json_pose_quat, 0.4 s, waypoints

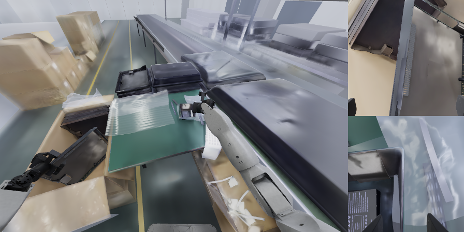R 773 -99 102, 71 7 -70, -1 -99 -12, 39. L 451 749 -1, 82 20 -53, -23 -74 -63, 89. Base. Camera 158 58 656, 70 1 -72, 1 -100 0
{"right": {"position": [0.773, -0.099, 0.102], "rotation": [0.052, -0.921, 0.030, -0.384], "gripper": 0.039}, "left": {"position": [0.451, 0.749, -0.001], "rotation": [0.249, -0.835, 0.259, -0.416], "gripper": 0.089}, "base": [0.000, 0.000, 0.000]}

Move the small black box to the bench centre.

{"right": {"position": [0.785, -0.079, 0.080], "rotation": [0.062, -0.923, 0.025, -0.378], "gripper": 0.040}, "left": {"rotation": [0.250, -0.835, 0.259, -0.416], "gripper": 0.090}, "base": [0.000, 0.000, -0.001]}
